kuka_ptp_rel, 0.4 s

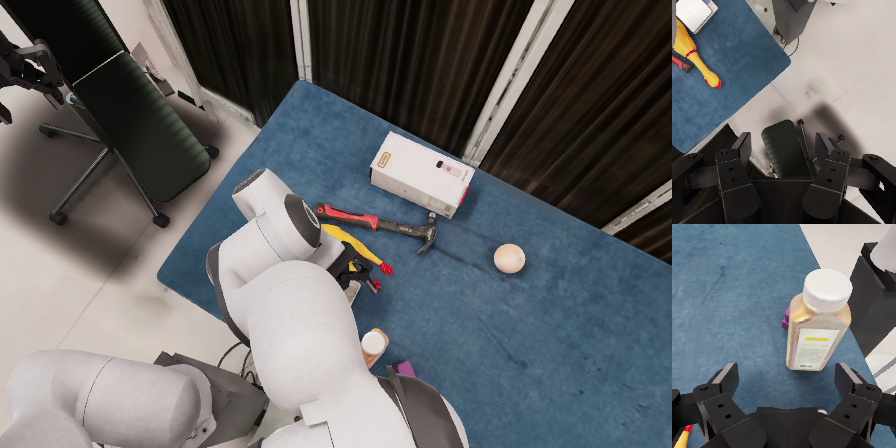R joints 61 30 -9 -109 -17 95 112, 332 46 116, -12 -73 -67, -99 14 3, 85. L joints 23 -34 16 -119 9 86 120, 253 522 510, 0 0 -100, -79 61 0, 58. Camera 161 -19 1092, 28 18 -94, 55 -84 0

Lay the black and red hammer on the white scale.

R: PTP_REL {A1 -4.39, A2 -2.11, A3 -0.03, A4 -1.30, A5 -0.53, A6 11.73, A7 -9.81}
R: GRIP(81.0)
L: GRIP(57.8)
